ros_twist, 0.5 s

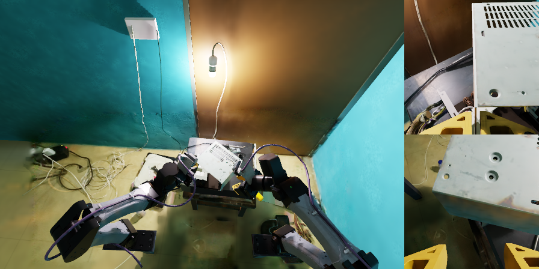R 196 -125 203, 28 65 -71, 90 -43 -5, 37. L 282 50 176, 72 -59 -37, -64 -77 -1, 1. Camera -112 8 999, 55 1 -83, 3 -100 1

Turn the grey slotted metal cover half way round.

right_twist: {linear: {x: -0.014, y: 0.024, z: 0.011}, angular: {x: -0.02, y: 0.02, z: -0.66}}
right_gripper: {position: 0.038}
left_twist: {linear: {x: -0.045, y: -0.034, z: 0.005}, angular: {x: 0.05, y: 0.01, z: 0.66}}
left_gripper: {position: 0.000}
